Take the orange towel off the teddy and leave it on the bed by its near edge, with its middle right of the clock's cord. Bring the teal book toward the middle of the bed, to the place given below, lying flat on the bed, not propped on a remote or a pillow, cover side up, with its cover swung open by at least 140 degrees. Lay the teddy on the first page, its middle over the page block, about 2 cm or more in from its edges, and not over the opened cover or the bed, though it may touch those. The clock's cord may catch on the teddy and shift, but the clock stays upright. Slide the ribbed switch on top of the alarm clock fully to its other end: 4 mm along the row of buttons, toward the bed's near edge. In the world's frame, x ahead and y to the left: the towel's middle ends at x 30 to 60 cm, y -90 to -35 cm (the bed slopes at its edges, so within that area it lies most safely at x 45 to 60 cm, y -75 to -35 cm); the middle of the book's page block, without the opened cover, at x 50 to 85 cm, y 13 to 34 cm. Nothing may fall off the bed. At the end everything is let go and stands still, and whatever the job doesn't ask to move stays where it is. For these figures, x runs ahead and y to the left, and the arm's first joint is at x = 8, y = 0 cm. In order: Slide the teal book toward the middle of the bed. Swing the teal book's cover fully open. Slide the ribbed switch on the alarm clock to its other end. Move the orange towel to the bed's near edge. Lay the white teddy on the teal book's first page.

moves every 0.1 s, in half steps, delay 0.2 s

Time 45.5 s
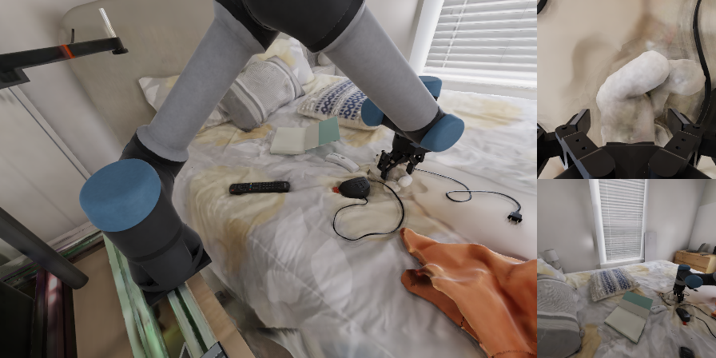C537 R595623398499600500403499478085

hold
R502498501501502498460
R502498501501502498460
R502498501501502498460
hold
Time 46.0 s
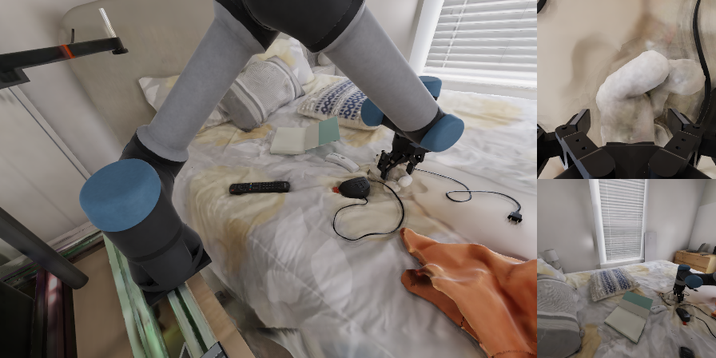C537 R595623398500600500402499478085

R500496500500500500460
R500496500500500500460
R500496500500500500460
R500496500500500500460
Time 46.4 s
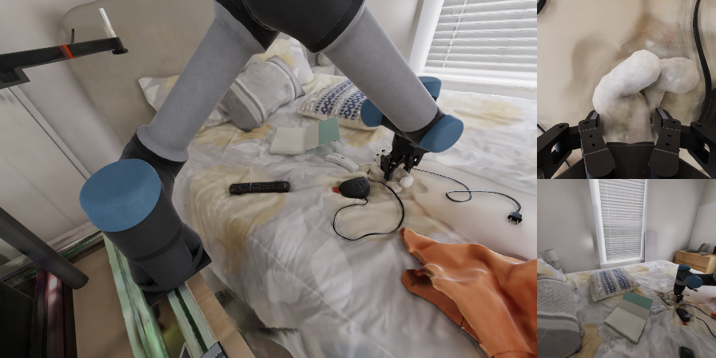C537 R595623398500600500402500478053

R500498500500500500460
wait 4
R502488505
R503478510
R506466513
R506458517
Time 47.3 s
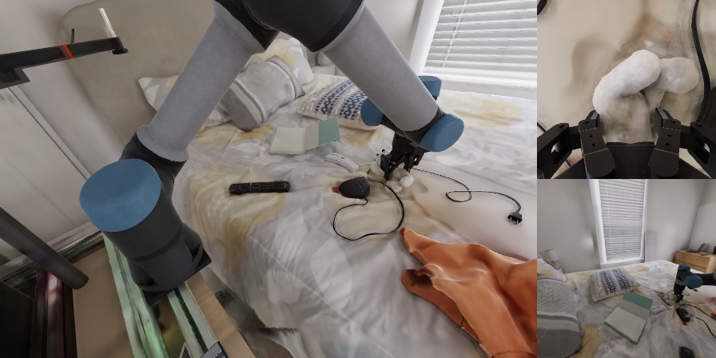C537 R595622398500600500402500479053

R507454520
R509452521503500499490
R508462518
R505460515
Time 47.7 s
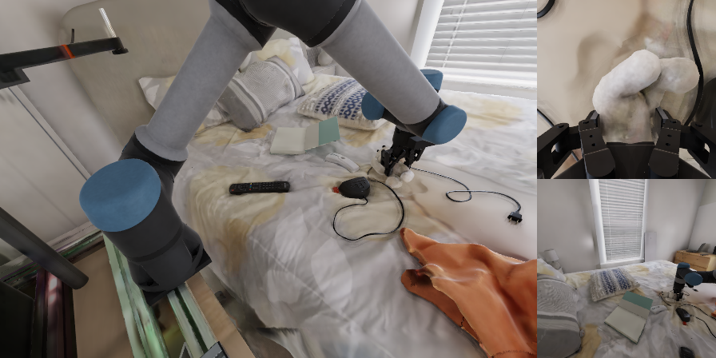C537 R595617400499600500402499479053

R504458512
R502454511
R503450510
R503448510
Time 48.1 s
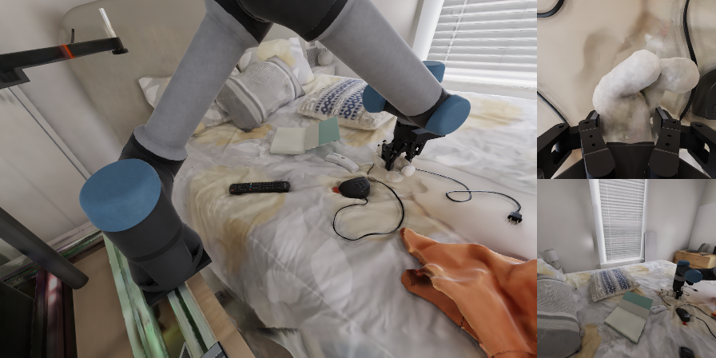C537 R595613401499600500402500479053

R501448509
R501446509
R500446511
R501456509
